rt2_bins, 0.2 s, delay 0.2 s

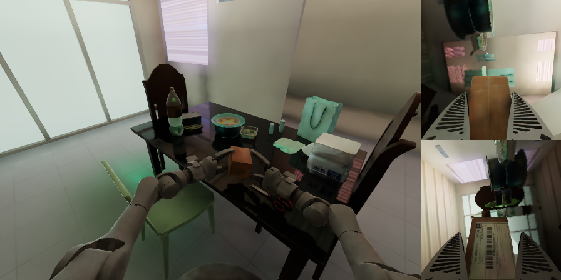R 528 -162 118, 82 58 4, -5 14 -99, 119. L 538 -72 133, 61 -78 -14, 5 -14 99, 91. Base. Camera -119 26 639, 86 -1 -52, -2 -100 -2

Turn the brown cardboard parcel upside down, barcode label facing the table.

0 109 115 126 122 127 132 15 127 125 128 136 122 122 72 128 128 128
